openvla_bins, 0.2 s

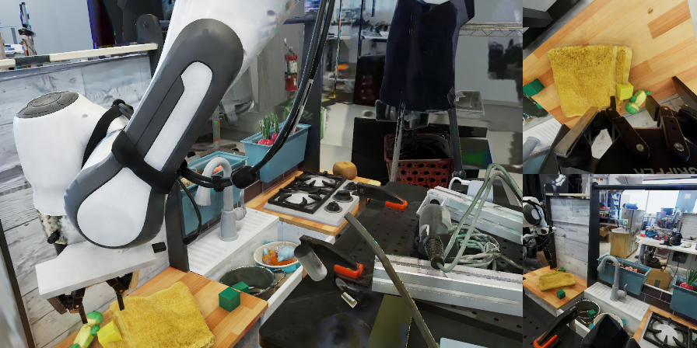R -246 210 664, -2 84 54, -88 24 -41, 52. Camera 646, 0 -93 -37

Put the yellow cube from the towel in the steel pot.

128 146 141 128 129 128 147
